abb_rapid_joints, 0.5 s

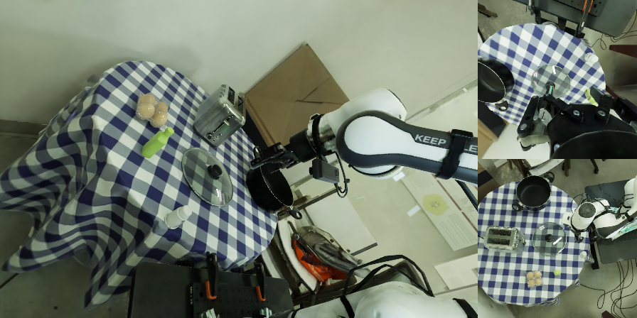R joints 8 -27 4 -159 1 139 -5, 379 78 243, 11 2 -99, -27 96 -1, 88. Camera 7 538 493, 63 -65 -43, -17 -66 73
MoveAbsJ [7.8,-27.1,4.1,-159.4,1.5,139.0,-5.4], vmax, fine, tool0;
g_MoveTo 87.8;

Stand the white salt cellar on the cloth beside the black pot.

MoveAbsJ [13.7,-11.1,17.1,-163.7,4.0,153.7,12.0], vmax, fine, tool0;
